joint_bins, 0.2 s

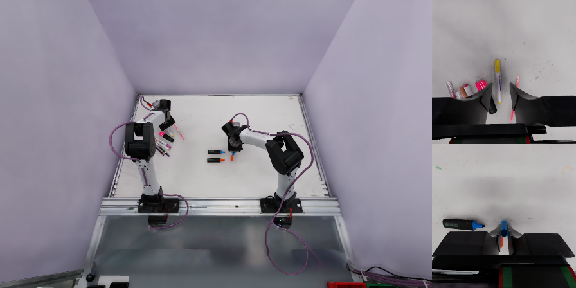R joints 38 110 70 -34 12 36, 307 -82 25, 34 0 -94, 1 -100 0, 15. L joints -2 119 82 -26 -21 -38, 468 322 40, 45 33 -83, 64 -76 4, 42. Camera -170 9 975, 48 1 -88, 0 -100 -1

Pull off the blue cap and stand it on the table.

128 128 128 128 128 128 0 128 129 130 126 129 128 121
